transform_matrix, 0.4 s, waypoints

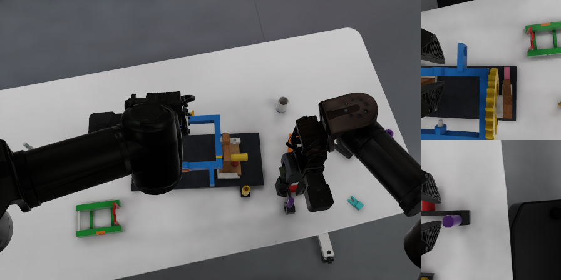R 382 -278 37, -19 4 -98, 4 100 3, 25. L 467 0 207, 0 -2 -100, 99 -14 0, 26. Camera 149 -28 1099, 36 -7 -93, -18 -98 0
right matrix: -0.981 0.036 -0.189 0.382 0.029 0.999 0.039 -0.278 0.190 0.033 -0.981 0.037; gripper: 0.025
left matrix: 0.135 0.991 0.000 0.467 0.991 -0.135 -0.020 0.000 -0.020 0.003 -1.000 0.207; gripper: 0.026

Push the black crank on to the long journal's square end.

right matrix: -0.981 0.035 -0.191 0.377 0.028 0.999 0.041 -0.277 0.192 0.035 -0.981 0.021; gripper: 0.026
left matrix: 0.138 0.990 0.002 0.467 0.990 -0.138 -0.021 0.000 -0.020 0.005 -1.000 0.207; gripper: 0.028
